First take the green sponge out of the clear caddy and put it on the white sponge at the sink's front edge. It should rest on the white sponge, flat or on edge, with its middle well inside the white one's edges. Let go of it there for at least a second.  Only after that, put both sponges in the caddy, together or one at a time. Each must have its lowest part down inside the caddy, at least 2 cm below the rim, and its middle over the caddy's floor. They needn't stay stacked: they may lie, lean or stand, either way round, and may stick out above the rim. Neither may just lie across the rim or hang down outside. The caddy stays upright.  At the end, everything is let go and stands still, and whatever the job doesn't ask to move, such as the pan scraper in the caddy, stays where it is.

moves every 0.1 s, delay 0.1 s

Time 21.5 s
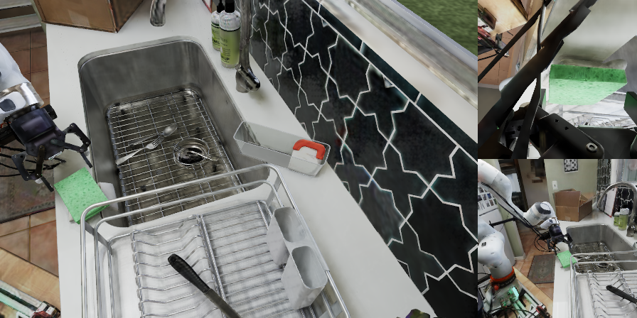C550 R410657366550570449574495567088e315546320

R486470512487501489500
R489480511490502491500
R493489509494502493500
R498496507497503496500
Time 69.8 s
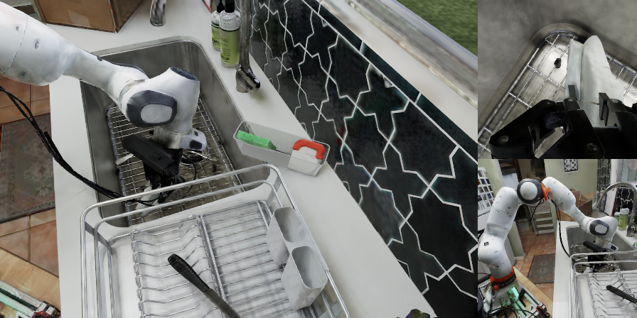C550 R446696385474590466421501562026e374570361

R501421514517494493490
R506425514518494493490
R512429515519494492490
R522435515520494492490
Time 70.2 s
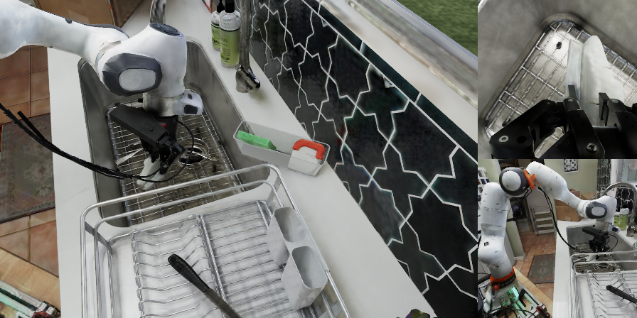C550 R451672390484596479419500559026e365559352

R529438515521494492490
R539444515521494492490
R547448516521494492490
R555452517520493491490
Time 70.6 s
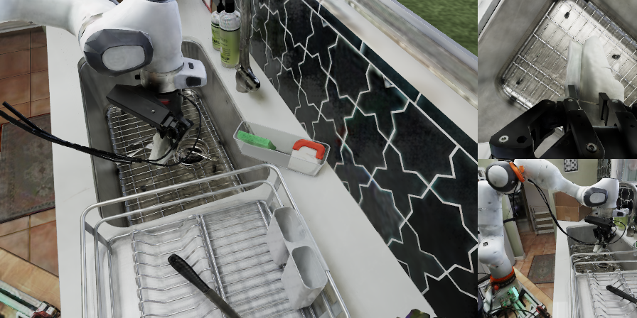C550 R461654395495600497416498555026e361555345

R559455518520493491490
R563457519519493491490
R566459521519493491490
R569461522519493490490
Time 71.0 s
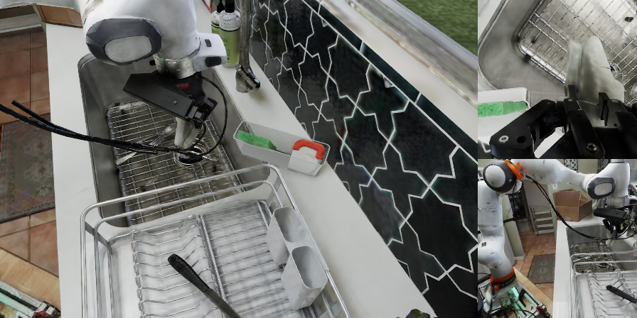C550 R477639398505599516414497551026e363555343

R571463523519492490490
R567471519517492491490
R563478516515493492490
R559483513514493492490
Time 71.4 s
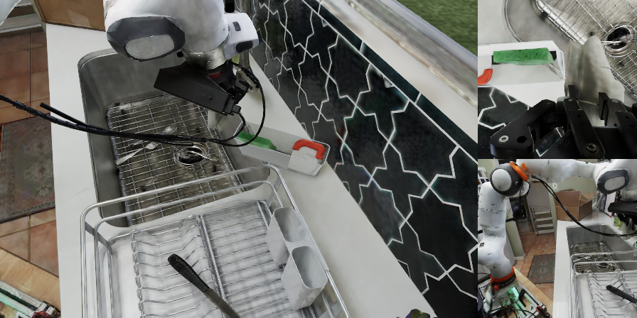C550 R495629401514594532412497547026e371560344

R543490512510494494490
R542495507509494495490
R544499504510494495490
R547501502511494495490
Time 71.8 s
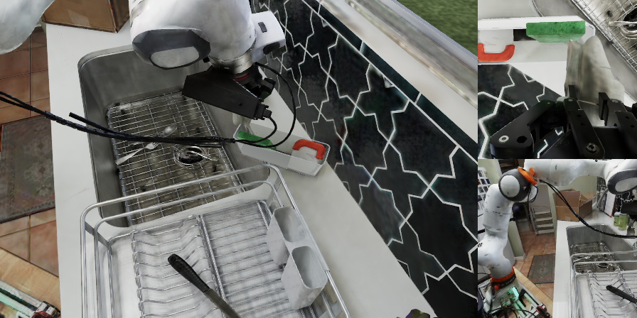C550 R507626402518589541411498545026e379565344

R540502501509495496490
R535504500507495496490
R529504501506495497490
R524503502506495497490
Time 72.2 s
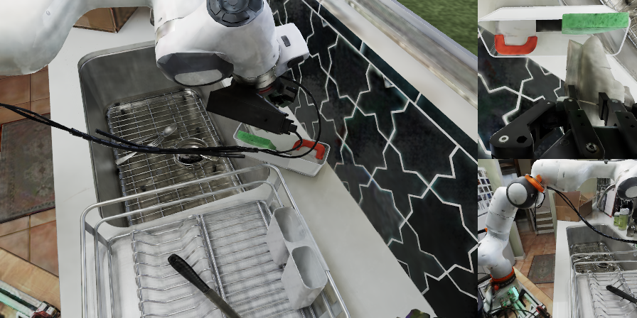C550 R518628399521586546410499544026e387572343

R521503502506495498490
R518502502506495498490
R515501503506495498490
R512500503505495499490
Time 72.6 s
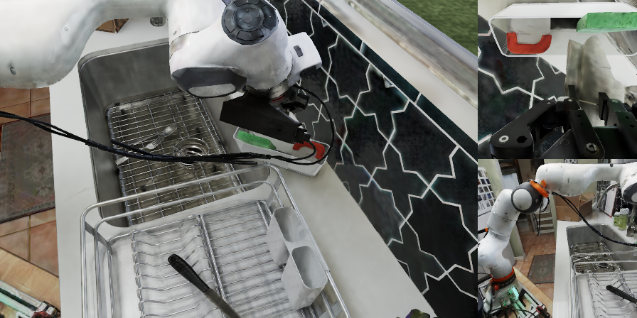C550 R524631398523585548410500543026e391577343

R510499503505495499490
R510499503505495499490
R510499503505495499490
R507498503504495499490
